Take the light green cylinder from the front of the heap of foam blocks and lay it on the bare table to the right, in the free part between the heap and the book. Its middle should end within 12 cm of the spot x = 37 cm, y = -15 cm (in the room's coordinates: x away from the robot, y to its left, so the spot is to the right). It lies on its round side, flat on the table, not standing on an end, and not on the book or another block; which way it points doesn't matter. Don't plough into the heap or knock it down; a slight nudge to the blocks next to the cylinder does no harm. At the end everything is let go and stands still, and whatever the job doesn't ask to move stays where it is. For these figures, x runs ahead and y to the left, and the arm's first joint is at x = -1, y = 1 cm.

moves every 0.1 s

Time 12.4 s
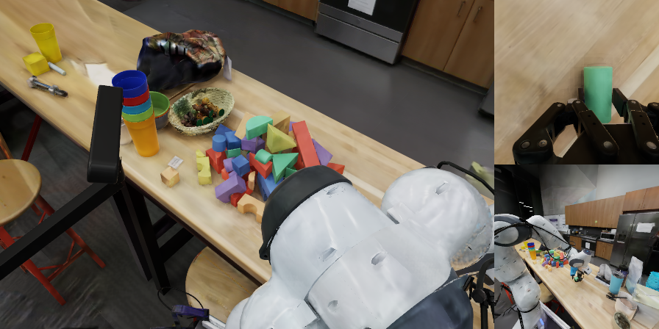C547 R597716363482596521495477597048e525587297

R502502508504499498517
R502501508504499498507
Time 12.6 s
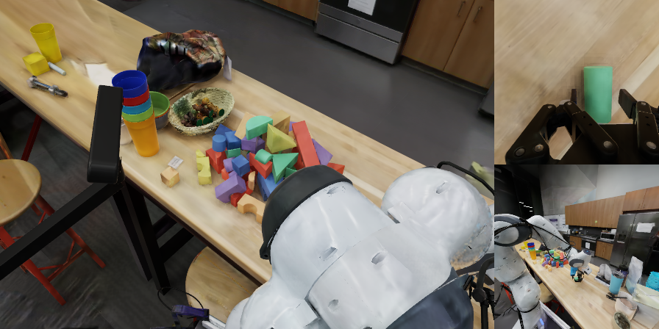C547 R597717363482596521495477597061e525587297

R502501508504498499500
R500501506503499499500
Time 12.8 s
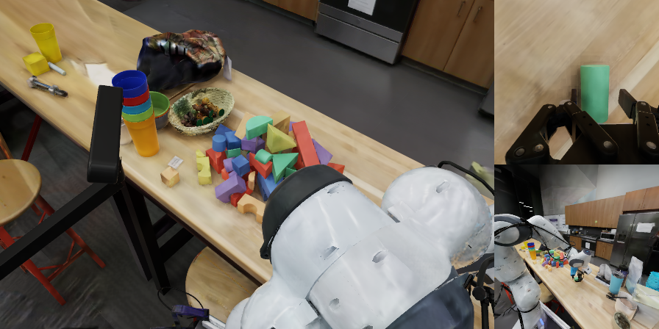C547 R598716364483596523494475597061e525587297

R500502503
hold
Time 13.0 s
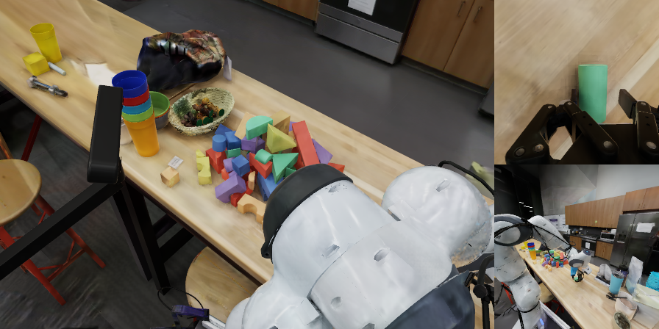C547 R598717365483596524493475596061e526587297

hold
hold
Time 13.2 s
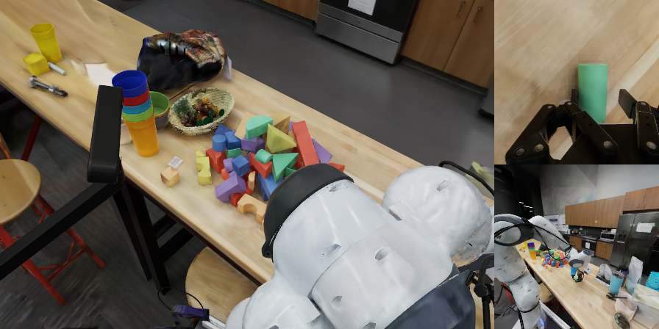C547 R598717365483596524493474596061e526587298

hold
R500482498500500500528
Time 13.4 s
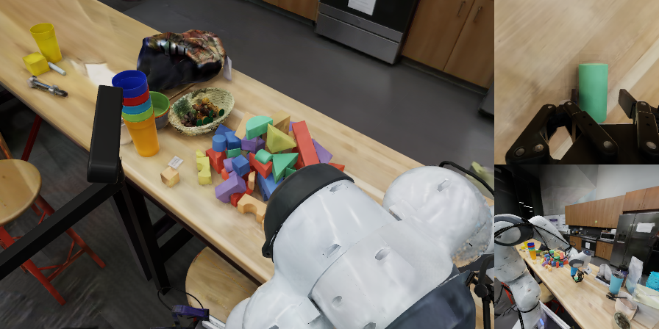C547 R598717365483596524493474596062e526587297

R501465496500500500528
R502446494500500500524
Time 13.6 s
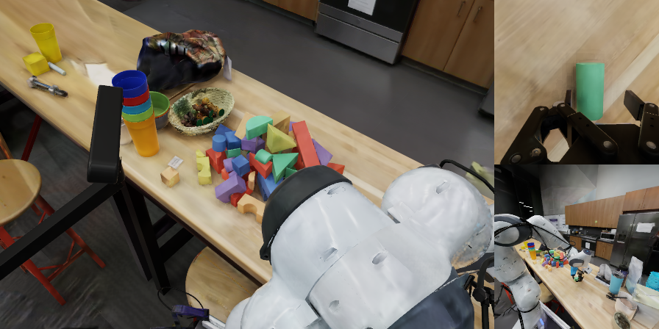C547 R598714365483595525492473596078e524587296

R503432490499500500515
R502445488499501500505
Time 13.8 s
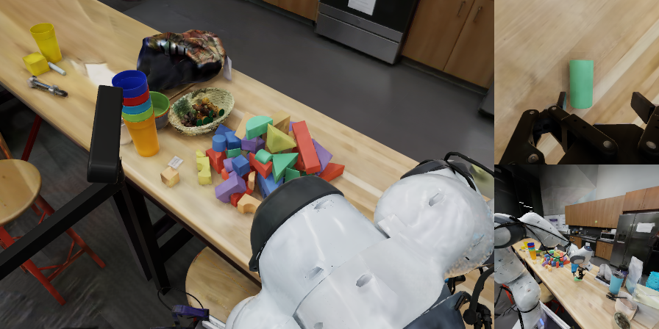C547 R599705366483595527491472595088e521587292

R500464488498502500500
R498483488496502501500
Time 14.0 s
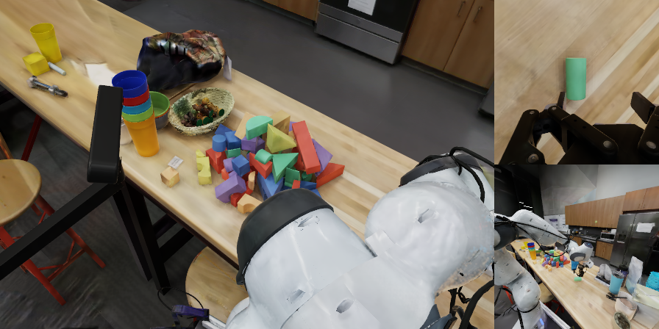C547 R599699365484594529491470595088e518587289

R498494489495502501500
R499498490495502501500
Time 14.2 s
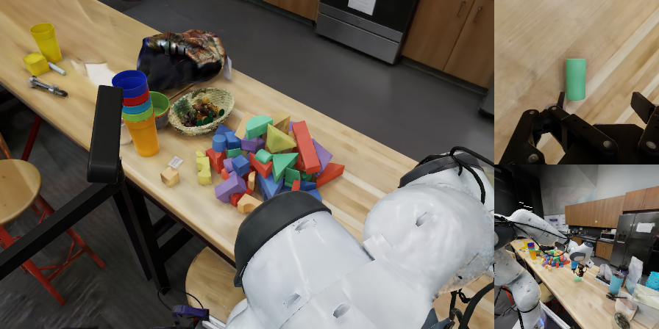C547 R599699365483594529491470595088e518587288

R500498490495502501500
R500497492496502501500
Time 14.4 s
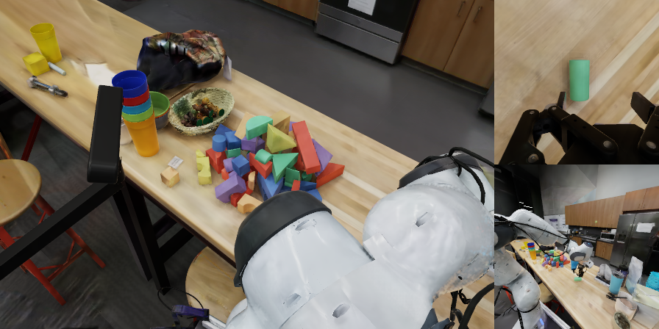C547 R599699364483595527492472596088e518587288

R501496496497501500500
R501496499
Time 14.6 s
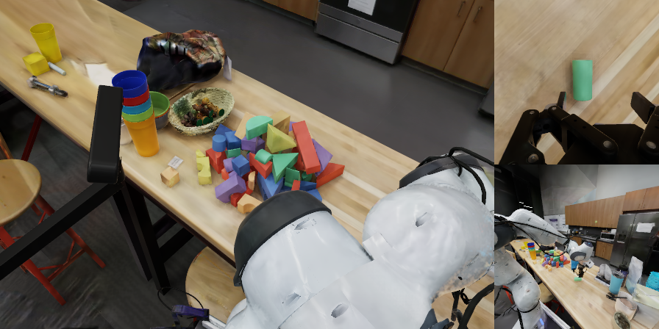C547 R599699362483595525493474596088e517587288

R500497501
R499498501
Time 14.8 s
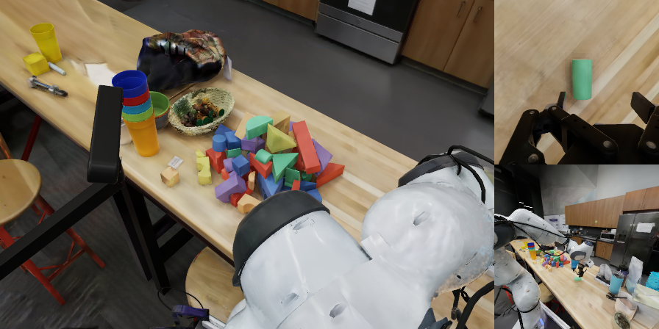C547 R599699363483596524493474596088e517587288

hold
hold
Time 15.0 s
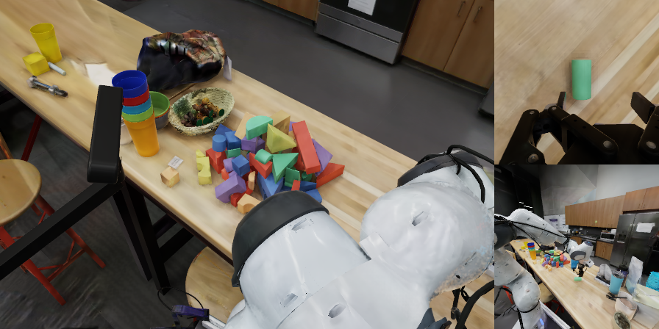C547 R599698363483596524493474596088e517587288

hold
hold
